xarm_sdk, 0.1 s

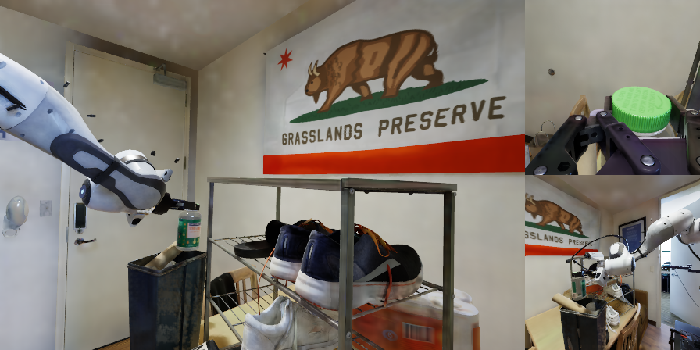R 671 339 520, 95 27 -18, 28 -96 3, 59. Camera 264 -512 624, 66 75 2, 75 -66 3
arm.set_servo_cartesian([671.5, 339.3, 520.1, 171.0, -79.7, 25.2])
arm.set_gripper_position(570)

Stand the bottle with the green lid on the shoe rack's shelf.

arm.set_servo_cartesian([635.6, 314.9, 518.7, 170.5, -79.6, 22.8])
arm.set_gripper_position(182)
